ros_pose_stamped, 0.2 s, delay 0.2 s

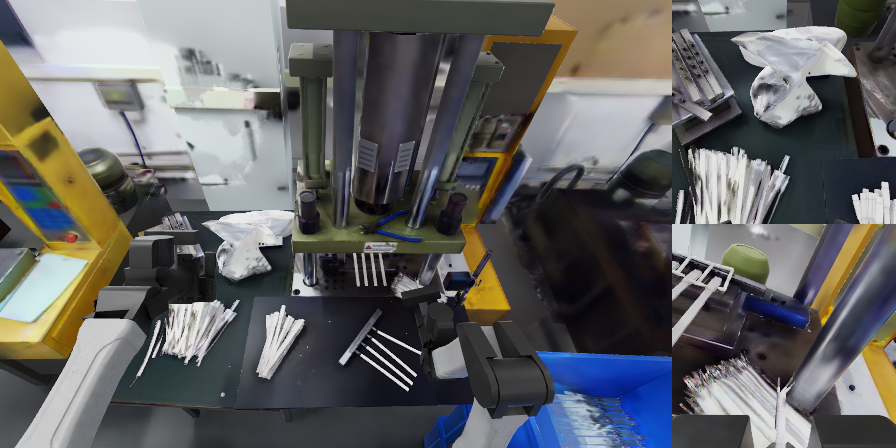R 425 -294 98, 97 -5 -25, 4 -93 35, 6. L 342 275 285, 74 -1 -67, -1 -100 1, 74. Camera -47 -7 909, 69 -4 -72, -2 -100 3
right_pose: {position: {x: 0.4252, y: -0.2937, z: 0.0981}, orientation: {x: 0.779, y: 0.126, z: 0.600, w: 0.129}}
right_gripper: {position: 0.0059}
left_pose: {position: {x: 0.3422, y: 0.2750, z: 0.2847}, orientation: {x: 0.914, y: -0.003, z: 0.406, w: 0.005}}
left_gripper: {position: 0.0740}

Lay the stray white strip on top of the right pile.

right_pose: {position: {x: 0.4376, y: -0.2974, z: 0.0897}, orientation: {x: 0.777, y: 0.126, z: 0.599, w: 0.147}}
right_gripper: {position: 0.0000}
left_pose: {position: {x: 0.3421, y: 0.2750, z: 0.2844}, orientation: {x: 0.914, y: -0.003, z: 0.405, w: 0.005}}
